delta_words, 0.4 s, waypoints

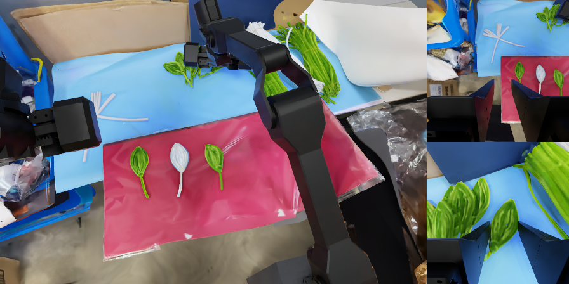R 23 566 605, 4 82 58, 100 0 -7, 37. L -240 337 199, -12 87 48, 97 0 25, 24. Camera 581, 1 86 51, 100 -1 0

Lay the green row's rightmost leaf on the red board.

R right 11 up 36 near 2 tipaway 1 close 5 L right 0 close 1
